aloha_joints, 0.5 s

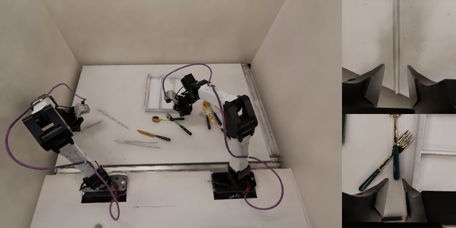R joints 27 114 85 -45 -28 -58, 350 -68 78, 1 53 -85, 100 -2 0, 25. L joints 38 110 77 -60 25 98, 294 485 56, 22 -37 -90, -86 -52 0, 40. Camera -186 10 954, 52 -2 -86, -3 -100 1
[0.661, 1.928, 1.342, -1.046, 0.441, 1.702, 0.50, 0.472, 1.992, 1.487, -0.790, -0.480, -1.007, 0.31]

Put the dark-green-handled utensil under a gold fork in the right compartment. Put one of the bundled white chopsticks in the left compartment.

[0.649, 1.942, 1.311, -0.997, 0.434, 1.698, 0.37, 0.473, 2.034, 1.437, -0.708, -0.484, -1.023, 0.32]
